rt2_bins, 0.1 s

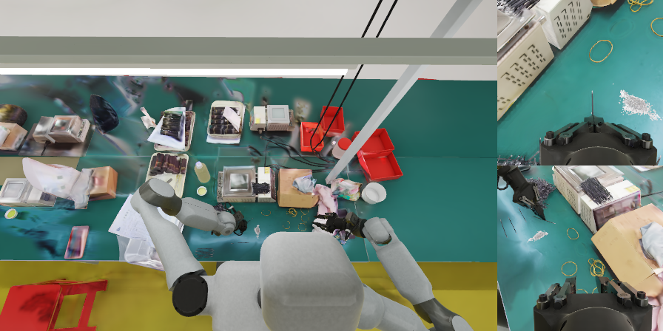R 308 -258 170, 29 58 -76, 89 -46 -1, 32. L 330 70 9, 25 -35 -90, -82 -58 -1, 1. Camera 29 58 1330, 44 0 -90, 1 -100 0

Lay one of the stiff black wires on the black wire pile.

0 128 128 128 128 128 128 164 128 130 133 129 129 128 255
